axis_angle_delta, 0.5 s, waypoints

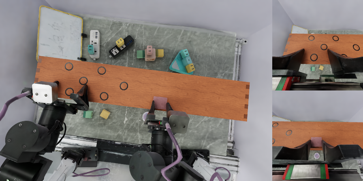R 288 -73 389, 94 -8 -32, -9 -100 1, 44. L 343 215 387, 93 -9 -35, -10 -100 0, 91. Camera 298 8 853, 7 -1 -100, 2 -100 1

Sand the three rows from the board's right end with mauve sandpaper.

right position: -1.3 -5.0 -2.6; rotation: -0.85 0.51 -0.15 9.9; gripper: 2.9
left position: -1.0 0.4 -2.8; rotation: 0.33 0.94 -0.03 5.2; gripper: 9.2
